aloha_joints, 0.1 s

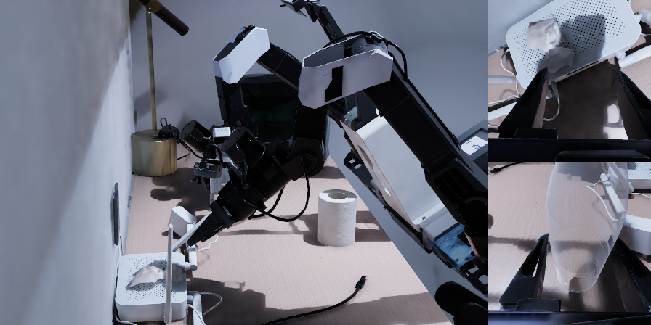R joints 12 113 -47 -49 66 -47, 355 -96 80, 9 98 -20, 100 -10 -1, 57. L joints -20 97 -44 -42 12 29, 445 210 105, 72 -15 -68, -43 -86 -27, 61. Camera 596 1406 632, -18 -93 -31, -98 19 0
[-0.346, 1.700, -0.768, -0.740, 0.202, 0.503, 0.60, 0.208, 1.972, -0.815, -0.854, 1.149, -0.825, 0.56]

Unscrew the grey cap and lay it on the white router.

[-0.418, 1.549, -0.889, -0.337, 0.184, 0.773, 0.59, 0.260, 1.909, -0.816, -0.808, 1.108, -0.806, 0.16]
